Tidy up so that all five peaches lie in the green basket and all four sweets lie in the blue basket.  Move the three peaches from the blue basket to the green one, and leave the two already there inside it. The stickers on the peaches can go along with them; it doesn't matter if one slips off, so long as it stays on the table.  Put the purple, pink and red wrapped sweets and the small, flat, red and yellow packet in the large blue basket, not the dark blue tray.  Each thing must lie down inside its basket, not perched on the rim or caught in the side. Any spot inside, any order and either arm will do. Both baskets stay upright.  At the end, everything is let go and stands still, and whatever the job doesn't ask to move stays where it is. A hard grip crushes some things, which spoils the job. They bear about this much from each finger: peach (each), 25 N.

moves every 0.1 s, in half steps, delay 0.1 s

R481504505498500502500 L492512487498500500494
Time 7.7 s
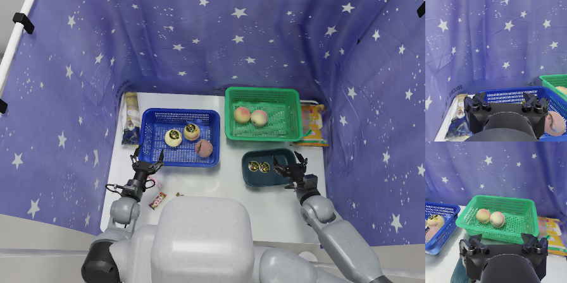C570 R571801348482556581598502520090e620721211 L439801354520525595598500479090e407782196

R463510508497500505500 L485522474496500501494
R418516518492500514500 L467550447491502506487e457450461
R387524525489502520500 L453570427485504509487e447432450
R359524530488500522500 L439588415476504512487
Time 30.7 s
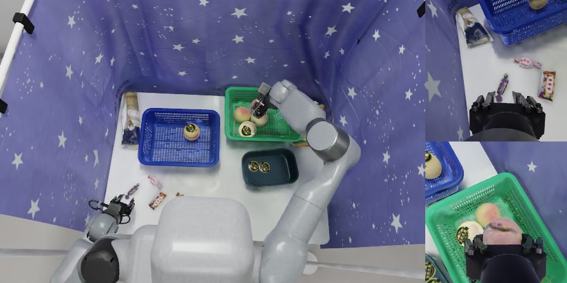C570 R554825409485595527551484584077e580698316 L408844310505583555592517465043e374751192

R621560554502520500500
R592578541502516498500
R562588530500512498500
R525580516
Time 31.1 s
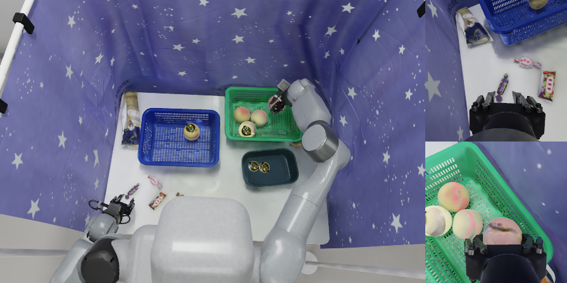C570 R576838419489595530562483577077e579714319 L408844310505583555592517465043e374751192

R516566509
R505546505
R501536504
R496526503
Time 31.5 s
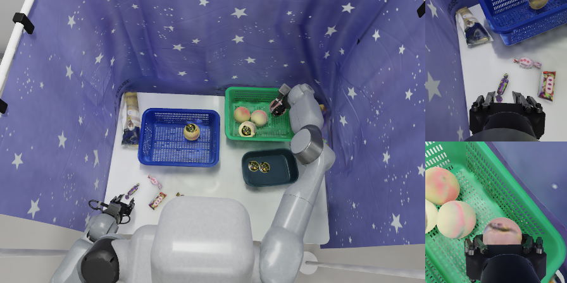C570 R578848420490595529562483576077e575725321 L408844310505583555592517465043e374751192

R496520503
R496510503502500500514
R496504503502500500514
R496502503500498502510
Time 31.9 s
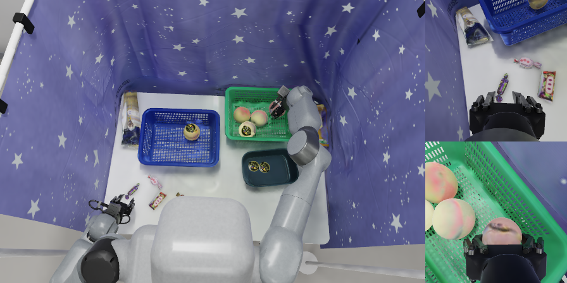C570 R578851420490595530562483576087e574728321 L408844310505583555592517465043e374751192

hold
hold
R498504498
R498504498
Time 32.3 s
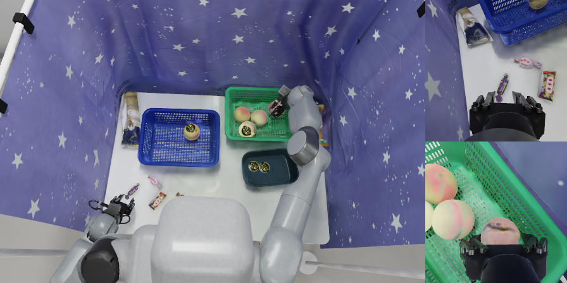C570 R578851421489595530562483576089e574729321 L408844310505583555592517465043e374751192

hold
hold
hold
hold
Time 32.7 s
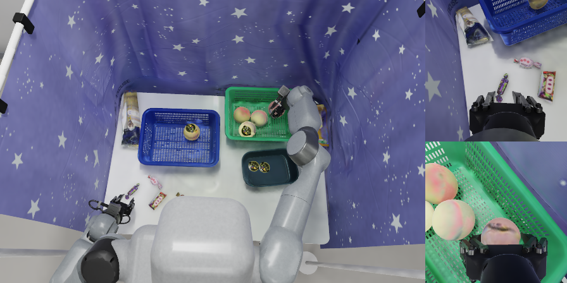C570 R578851421489595530562483577089e574727321 L408844310505583555592517465043e374751192

hold
R501484496
R501470492
R494428489
R483394485502498500500
R436396484503492506500
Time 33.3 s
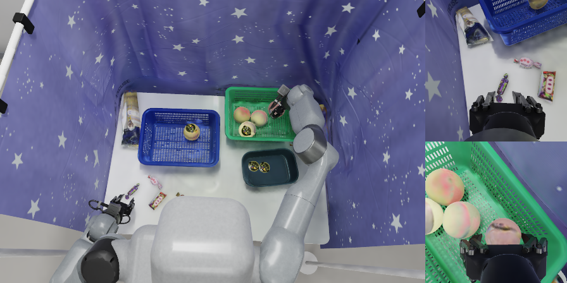C570 R575841417489595529561484577089e578717319 L408844310505583555592517465043e374751192

R402418482504488510500
R375450467504484511500
R367460460506482511500
R366466452506482511500
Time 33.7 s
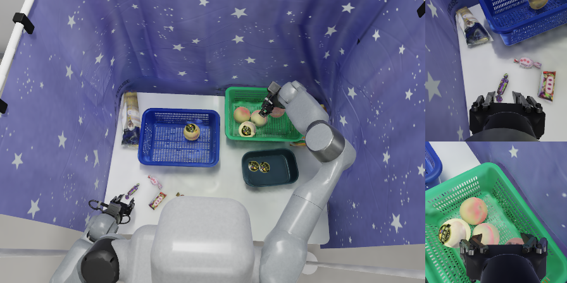C570 R556830413481593530555485582089e581703317 L408844310505583555592517465043e374751192

R366468452508480511500
R366474450508480511500
R365480448508480511500e509492492
R363488446510480510500e506502497
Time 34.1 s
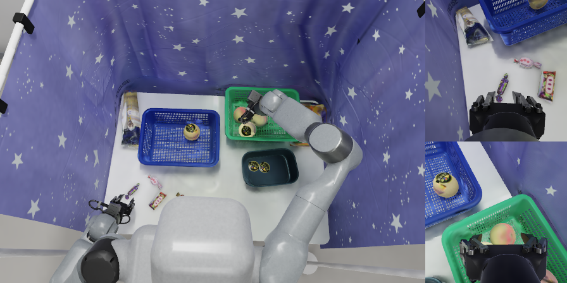C570 R527824403469590532544483588089e582697315 L408844310505583555592517465043e374751192

R365494444512482510500
R367514435510482509500
R367524432509482507500
R373536432509484505500
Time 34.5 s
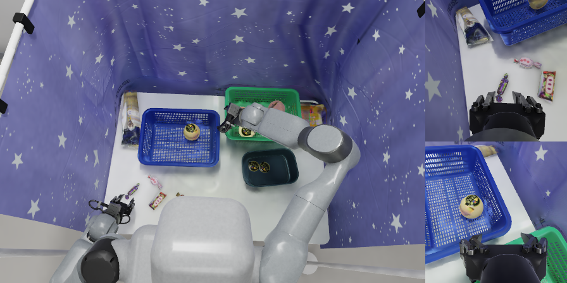C570 R505825394462585536536478591089e581699316 L408844310505583555592517465043e374751192

R379544431507486505500
R409538444505490503500
R436526458502492502500
R468510481
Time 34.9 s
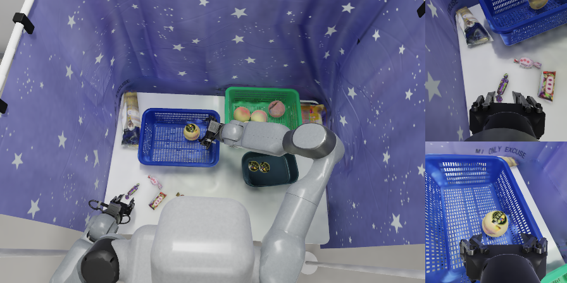C570 R484832383457582537529474592089e574704321 L408844310505583555592517465043e374751192

R487502494
hold
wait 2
R489516508
R480534516
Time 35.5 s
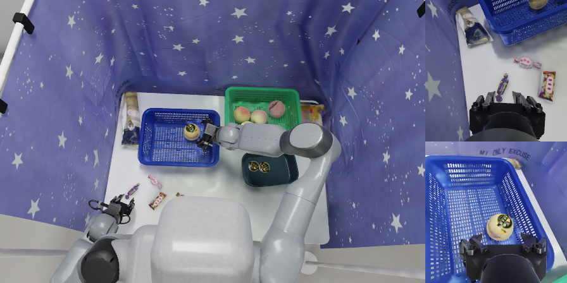C570 R482834382456582537529474592089e571708322 L408844310505583555592517465043e374751192

R465562522
R458578529
R461570523
R469554518
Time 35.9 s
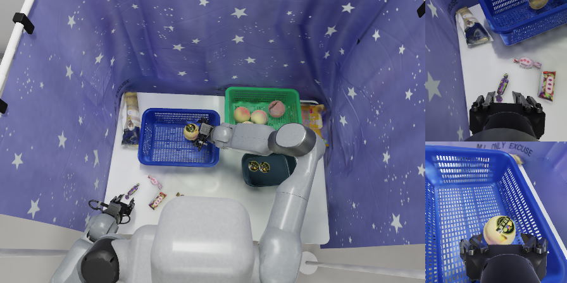C570 R475846387456582537529474592089e564716325 L408844310505583555592517465043e374751192

R476536512e484546503
R483526509e496542499
R492514503498500502494
R501506504500502500494
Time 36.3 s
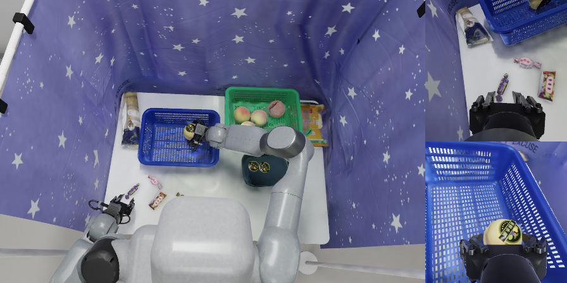C570 R472852389456582536528474592088e561723326 L408844310505583555592517465043e374751192

R503500504500502500487
R502500502500500500487
R500502500500500500487
R500502500500500500487e513516494
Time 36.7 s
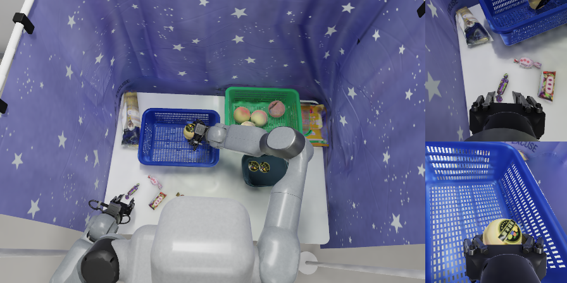C570 R472851390456582537528474592078e561724326 L408844310505583555592517465043e374751192

R502480500500500500487e521502494
R502460500498502500487
R500438502500500500487
R495422509502500502494
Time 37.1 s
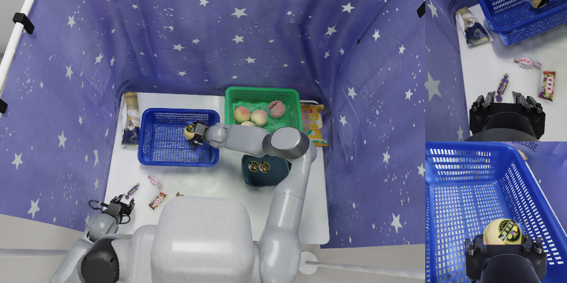C570 R472847388456583536528475593075e564723325 L408844310505583555592517465043e374751192

R497446509502500502494
R497474509502500502494
R499492504502498500504
R499494504
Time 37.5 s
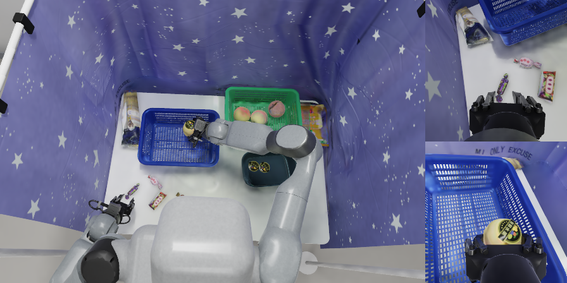C570 R472841389456582536529475592075e566718325 L408844310505583555592517465043e374751192

R499494504
R499492504
R499494504
R499496504
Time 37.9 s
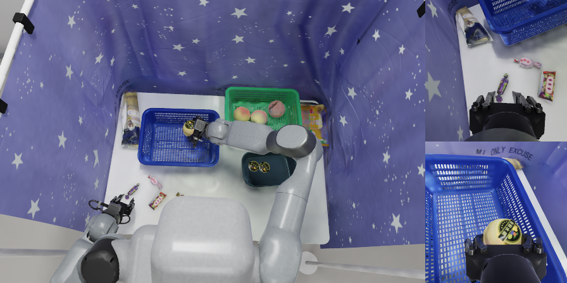C570 R472840389456582536528474592075e566718325 L408844310505583555592517465043e374751192

hold
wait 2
R515486504498504500500
R527474504498508500500
R556446509496516501500
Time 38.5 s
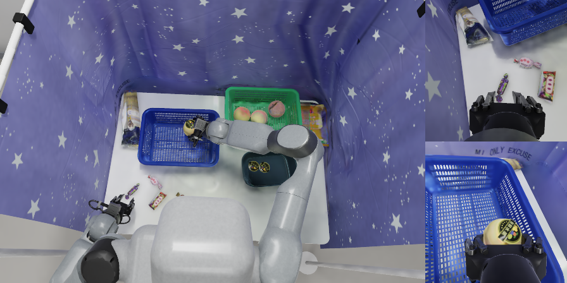C570 R473839390457582537529475592075e568717324 L408844310505583555592517465043e374751192

R577426509494522501500
R596414518494530501500
R607414518494536499500
R618436514494540499500
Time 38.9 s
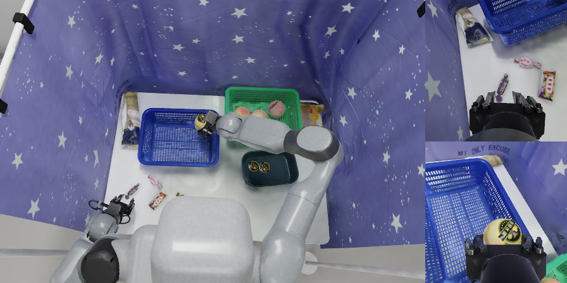C570 R492824392465585540548480585075e580708318 L408844310505583555592517465043e374751192

R626454513494544501500
R635484507492548501500e550470459
R635500507494550501500e539474465
R637516505495550497500
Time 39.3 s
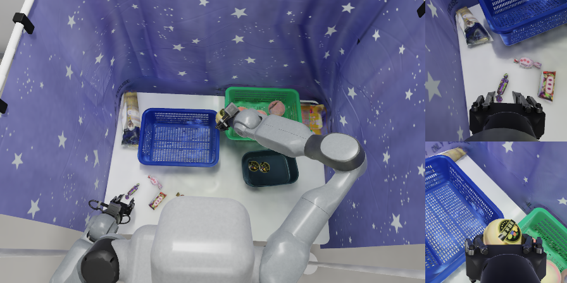C570 R518819394479587545573483566075e591703310 L408844310505583555592517465043e374751192

R634526503495552497500
R632536500496554499500
R632540500498554498500e520514484
R632544502502554498500e514516489
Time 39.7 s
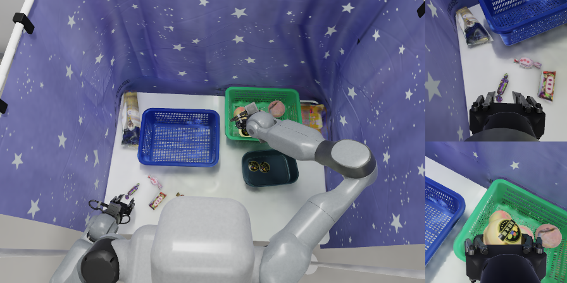C570 R544824395498588548593483534075e597705306 L408844310505583555592517465043e374751192

R633546504503552495500
R628554502503548495500
R626562501503544495500
R604566501503534495500
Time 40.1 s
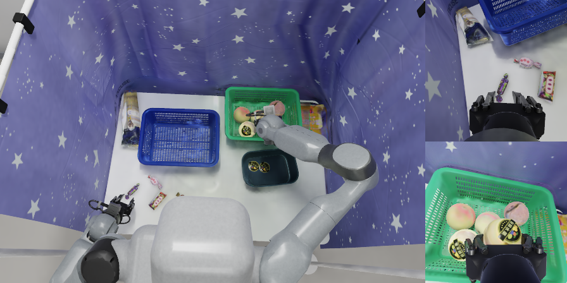C570 R569833397517586548598480500075e599710305 L408844310505583555592517465043e374751192

R585568498501524496500
R554564497500512498500
R532558497
R513546496
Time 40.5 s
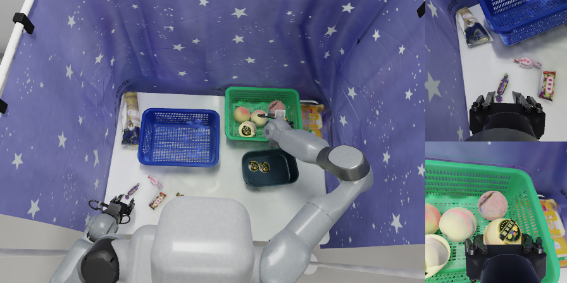C570 R582844398523585547597479489075e598717305 L408844310505583555592517465043e374751192

R510536496
R502526498
R502522498
R500514498500500500515
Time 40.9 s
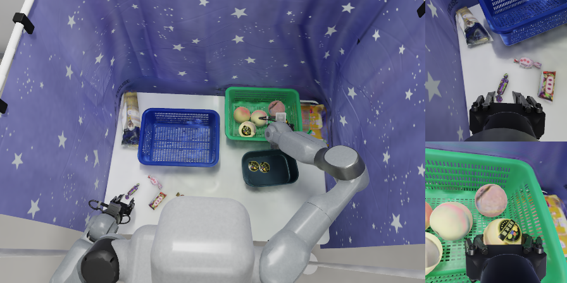C570 R583849398524585547597479489075e597719306 L408844310505583555592517465043e374751192

R500508498500500500515
R498506498500500500511
R497506496
R497504496
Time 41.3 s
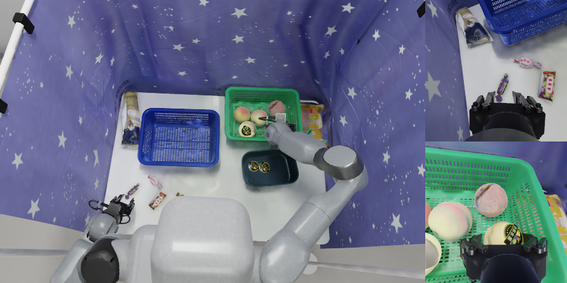C570 R583850398524585548597479489089e597720306 L408844310505583555592517465043e374751192

R499504496
R499504496
R499504496
R499502496
R500502498
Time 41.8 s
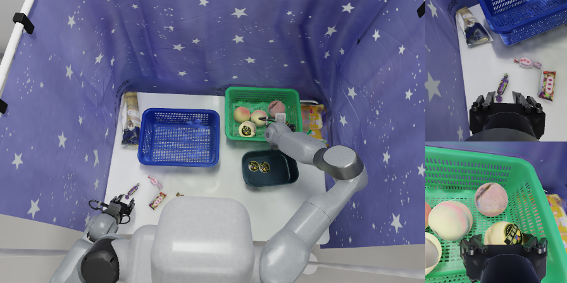C570 R583850398524585547597479489089e597720306 L408844310505583555592517465043e374752192

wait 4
R495484493 L499512506
R489468486 L500524514
R474430478500498500500 L500538522500502500500e475518541
R461402472500496500500 L499546531e469520554
R437390474500490502500 L498544525
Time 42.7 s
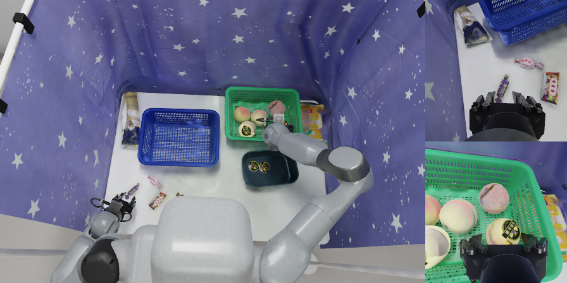C570 R578840392524585547597478491089e600714303 L408850314506583555592517464043e372755198

R423390477500484502500 L501538520498502500500
R413422452498480502494 L501526516
R408452424496480503494 L500520514e479502532
R414488399490478502488 L501512506500500500494e474490529
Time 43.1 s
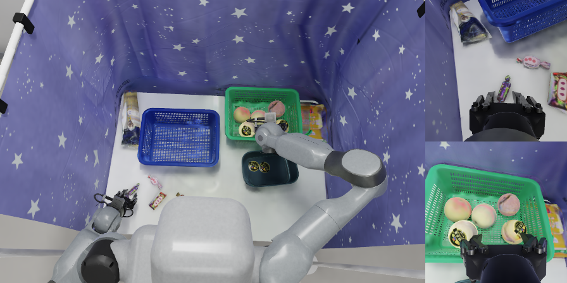C570 R561825382517586548598479504085e603706299 L408856317506584554592517464043e369758204

R421506392488478502488 L500506502500500500494
R433522394488480502488 L502504498500500500488
R442532396489482504488 L500502500500500500488e481486519
R462530421490488502488e507520495 L500502500500500500488e474482525
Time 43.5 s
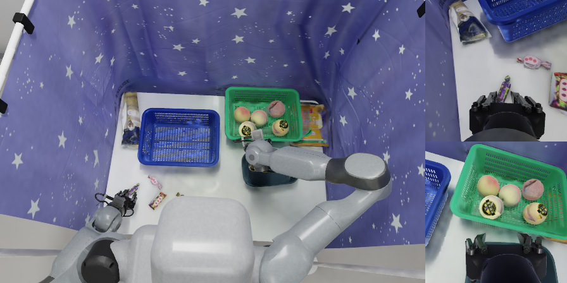C570 R547827364509590543597481518071e605705297 L408857318506584555592517464032e366757207

R478524443492492501488 L500502500500502502488
R490512475498498500488 L502482498500500500488
R498504490500500500488 L502460498500500498488
R502500500500500500491 L503438504500500500494e458444525
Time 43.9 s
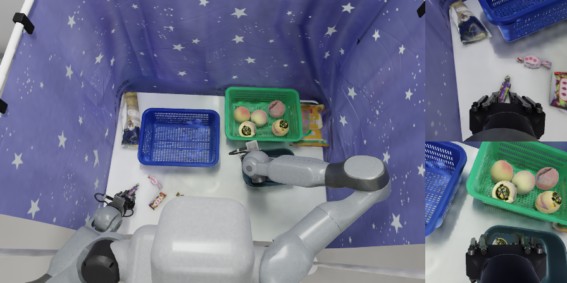C570 R543831355507591540596483523053e605708297 L408854317506584554592517464025e363753209

R500498502500500500495 L503430504500500500494e449434535
L505454503502502500494
L504484501502502500504
hold
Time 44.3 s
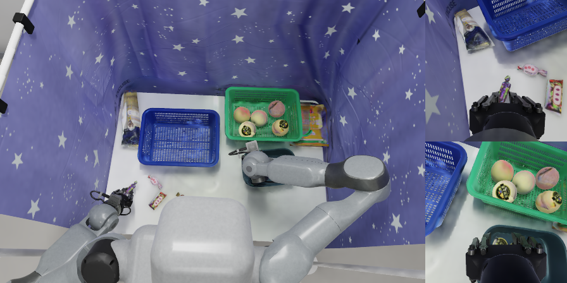C570 R543831355507591540596483523049e605708297 L408845318506584554592517463025e358746211

hold
hold
hold
hold
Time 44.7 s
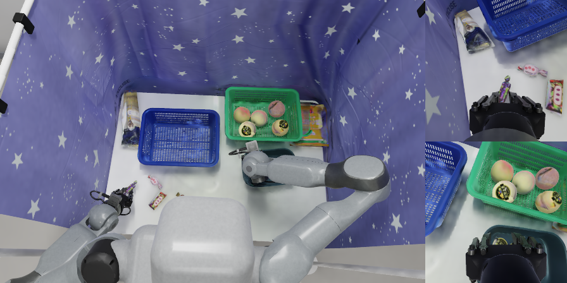C570 R543831355507591540596483523049e605708297 L408845318506583555591517463025e358746212

hold
hold
hold
hold
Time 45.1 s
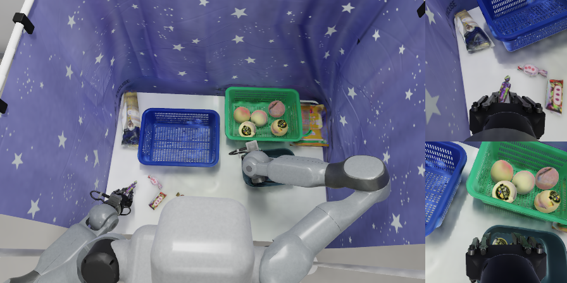C570 R543831355507591540596483523049e605708297 L408845318506583555591517463025e357745212

hold
hold
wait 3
L508486511504498499500
L518472521508496497500
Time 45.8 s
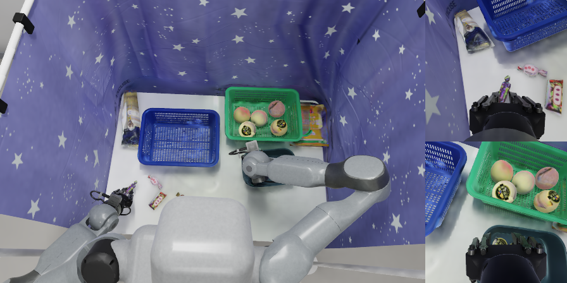C570 R543831355507591540596483523049e605708297 L408844318506583555592518464025e357745213

L538440546518492489500e496502511
L548418565528488485500e496506513
L560410579530486483500
L567412582529482481500
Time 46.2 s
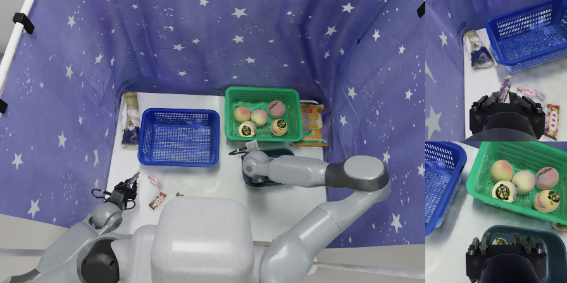C570 R543831355507591540596483523049e605708297 L417831330508573568596514474025e359751215

L573428597523480482500e536598545
L577448605517482483500e546616577
L575474609512482488500
L572502601504480489500
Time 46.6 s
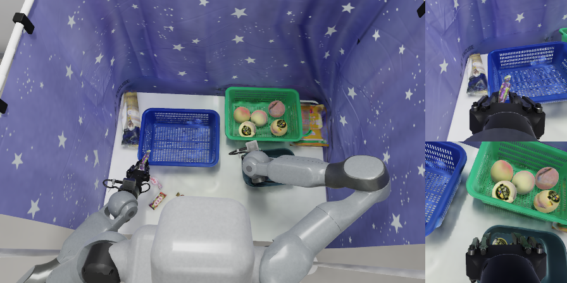C570 R543831355507591540596483523049e605708297 L431820349504562578599506490025e370771226

L572528599497480492500e598612611
L568542600491480495500e598590623
L567564596486480502500
L568578590484478503500
